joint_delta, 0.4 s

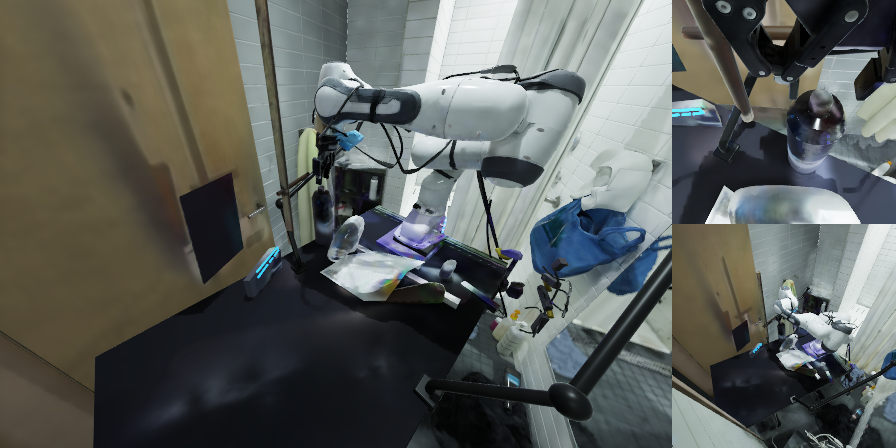R joints 60 -74 68 -143 65 98 -18, 283 334 280, 14 5 -99, 40 -92 1, 54. Camera -284 811 568, 60 -58 -55, -69 -72 0

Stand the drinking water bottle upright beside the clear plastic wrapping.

R490508553485545537478501
